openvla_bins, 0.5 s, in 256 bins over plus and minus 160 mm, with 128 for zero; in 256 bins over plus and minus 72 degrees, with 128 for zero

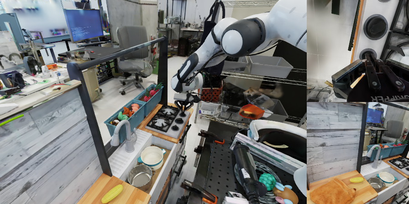R 206 73 1050, 2 87 50, -97 -12 23, 9. Camera 644, 0 -86 -52

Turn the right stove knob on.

128 127 128 127 42 77 1
